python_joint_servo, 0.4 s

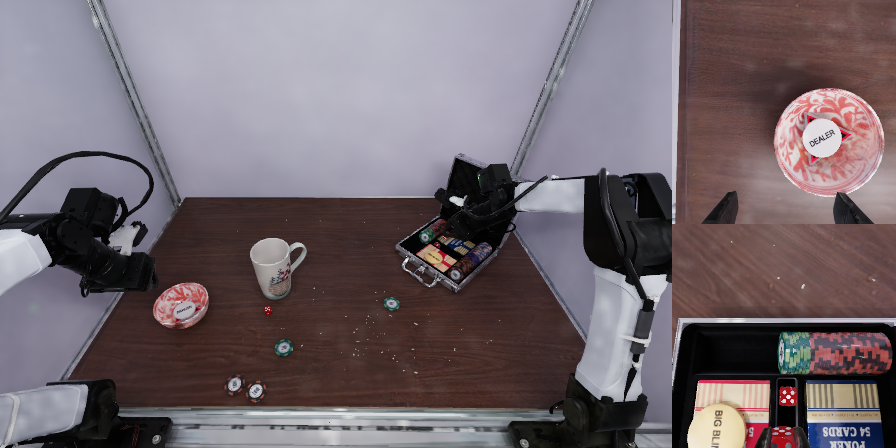R joints 5 114 80 -24 -21 -31, 481 -295 87, 46 40 -80, 67 -74 2, 15. L joints 2 60 49 -55 0 0, 238 409 151, 41 1 -91, 4 -100 0, 57. Camera -178 6 652, 77 1 -63, 1 -100 0
right.servo_j([0.085, 1.998, 1.405, -0.415, -0.371, -0.547])
right.gripper.move(0.015)
left.servo_j([0.042, 1.051, 0.857, -0.959, 0.001, 0.003])
left.gripper.move(0.057)

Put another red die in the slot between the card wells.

right.servo_j([0.083, 2.039, 1.402, -0.413, -0.357, -0.544])
right.gripper.move(0.000)
left.gripper.move(0.056)
